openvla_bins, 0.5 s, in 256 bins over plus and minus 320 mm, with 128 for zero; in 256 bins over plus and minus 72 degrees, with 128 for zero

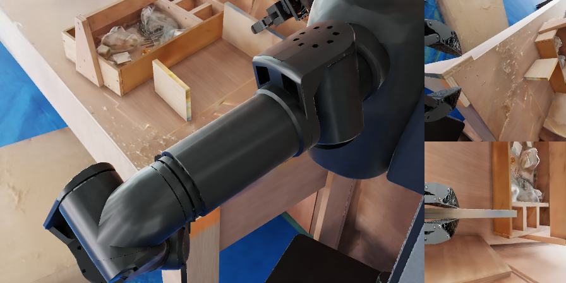R 131 -329 1620, -46 18 87, 73 -48 49, 16. L -83 137 1207, -1 -8 100, 100 -1 1, 55. Camera 1037, 0 -71 -70

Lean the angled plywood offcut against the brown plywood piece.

140 132 136 126 137 134 0 128 128 128 128 128 128 153
